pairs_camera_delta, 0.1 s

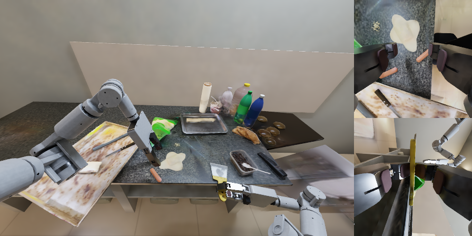R 223 398 682, -98 -14 12, 4 -80 -60, 11. L -110 225 719, 30 76 57, 0 60 -80, 102. Base. Camera 724, 4 -80 -60

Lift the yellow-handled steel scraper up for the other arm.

R: position x=+0 y=+0 z=+0 rotation rx=+0.1 ry=+0.0 rz=+0.0 grip=-2 | L: position x=+0 y=+0 z=+0 rotation rx=+0.0 ry=+0.0 rz=+0.1 grip=-1 | base forward=+0 left=+0 turn_left=+0.0
